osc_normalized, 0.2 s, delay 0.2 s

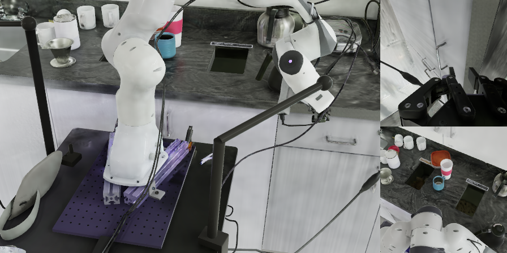R 265 -567 -5, 51 -41 -76, 81 -7 58, 30. Camera -1092 -395 807, 81 17 -56, 21 -98 0

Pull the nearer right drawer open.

[-0.003, -0.021, -0.082, -0.022, -0.035, 0.016, 0.31]
